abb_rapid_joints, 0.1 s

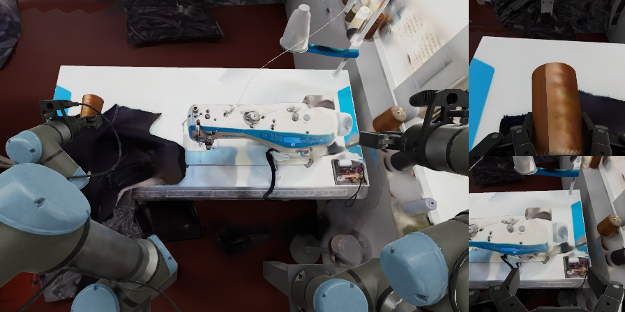R joints -72 -54 -112 -77 84 16, 373 -353 418, 48 2 -88, 0 -100 -2, 87. L joints -49 -106 -132 -1 61 32, 571 453 95, 67 -8 -74, -1 -100 10, 59. Camera 148 3 962, 31 -5 -95, -1 -100 5
T_ROB_R: MoveAbsJ [-72.5,-53.9,-112.1,-77.5,83.7,16.2], vmax, fine, tool0;
T_ROB_R: g_MoveTo 87.4;
T_ROB_L: MoveAbsJ [-48.6,-106.2,-132.2,-0.9,61.0,31.6], vmax, fine, tool0;
T_ROB_L: g_MoveTo 58.6;

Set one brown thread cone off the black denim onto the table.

T_ROB_L: MoveAbsJ [-59.8,-101.5,-122.3,-22.9,70.9,12.0], vmax, fine, tool0;
T_ROB_L: g_MoveTo 25.9;
